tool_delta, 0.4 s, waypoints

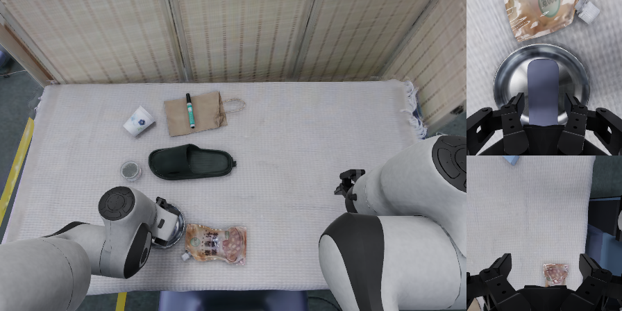R 224 589 95, -2 100 1, -1 1 -100, 85. L -223 873 111, 0 100 0, -35 0 -93, 52. Camera 910, 0 93 36, 100 0 0

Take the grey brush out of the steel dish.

L502498501500500499448
